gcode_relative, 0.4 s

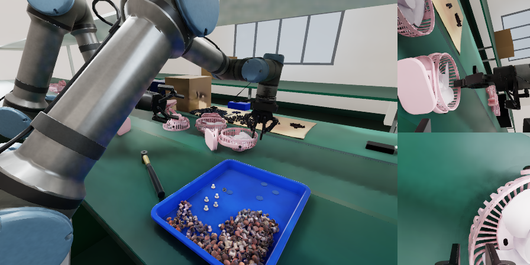R 762 -157 66, -7 7 -99, -70 71 10, 28. L 483 -12 189, 92 -32 -24, 16 -27 95, 87. Camera 162 -717 365, 46 82 -34, 87 -49 0

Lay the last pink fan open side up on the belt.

T1 G91 G1 X2.5 Y-2.9 Z43.2 A0.0 B0.0 C0.0 S27.8
T2 G91 G1 X5.6 Y90.3 Z5.2 A31.8 B6.5 C-6.8 S87.6
